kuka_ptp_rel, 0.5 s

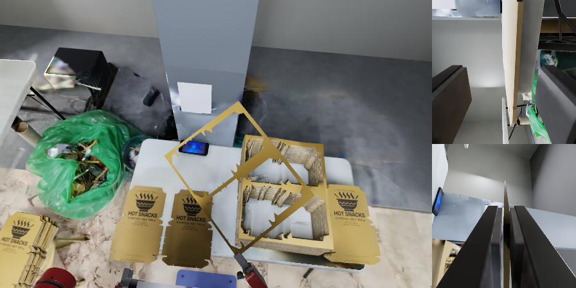R joints 65 -92 68 90 135 -40 -73, 219 -130 250, 69 69 22, -33 3 94, 4. L joints -53 -84 140 -33 136 101 -71, 129 350 19, 100 0 -5, -5 0 -100, 46. Camera 77 -28 1398, 49 3 -87, 10 -99 2

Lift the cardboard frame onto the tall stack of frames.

R: PTP_REL {A1 -7.52, A2 4.14, A3 -6.83, A4 6.50, A5 17.11, A6 15.77, A7 -13.29}
R: GRIP(0.0)
L: GRIP(46.0)
